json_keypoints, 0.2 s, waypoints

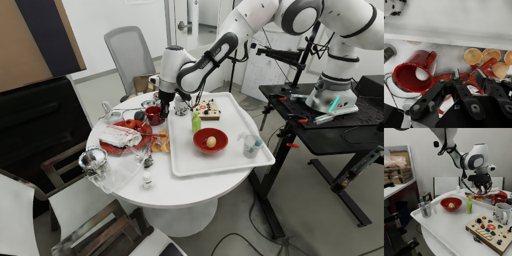R 791 -20 104, 23 0 -97, -15 99 -4, 30. Camera 707 723 636, -7 -77 -63, -100 9 0
{"arm": {"points": [763.3, -19.7, 220.6, 795.1, -44.5, 104.9, 787.5, 4.8, 103.0]}}

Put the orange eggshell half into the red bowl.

{"arm": {"points": [776.3, -12.7, 206.0, 806.9, -36.3, 89.7, 797.8, 12.7, 88.1]}}
